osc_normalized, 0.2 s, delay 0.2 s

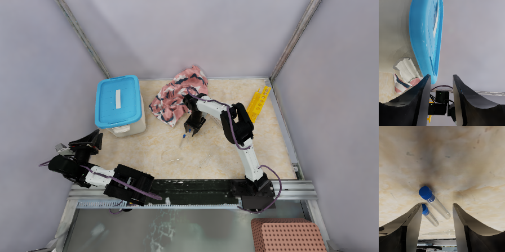R 315 -4 22, -8 13 -99, -52 -85 -7, 39. L 216 423 215, 100 5 -7, 7 -1 100, 28. Camera -108 -23 859, 48 3 -87, 0 -100 -3

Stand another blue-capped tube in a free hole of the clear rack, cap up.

[-0.002, 0.000, -0.004, 0.000, -0.004, 0.004, 0.12, 0.000, 0.000, 0.000, 0.000, 0.000, 0.000, 0.36]
